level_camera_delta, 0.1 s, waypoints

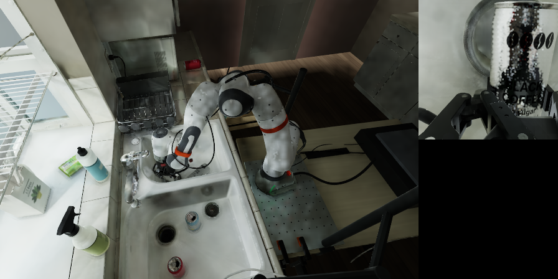R -259 1066 592, -10 99 -6, -49 -10 -87, 52. Camera 900, 0 78 62, 100 0 0

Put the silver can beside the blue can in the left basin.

R506471500499500499499
